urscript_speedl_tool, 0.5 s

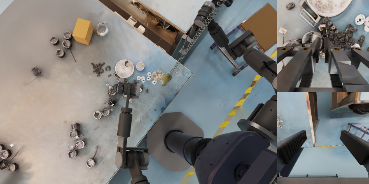R 303 1261 433, 5 100 -3, 66 -1 75, 74. L -75 1336 214, -1 99 17, 100 0 8, 9. Camera 1376, 1 99 14, 100 -1 0

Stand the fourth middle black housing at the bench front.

speedl(in_tool([0.000, 0.000, 0.000, 0.00, 0.00, 0.00]), a=5) # right
rq_move(1) # right
speedl(in_tool([-0.052, 0.018, -0.067, 0.01, 0.00, -0.05]), a=5) # left
rq_move(255) # left
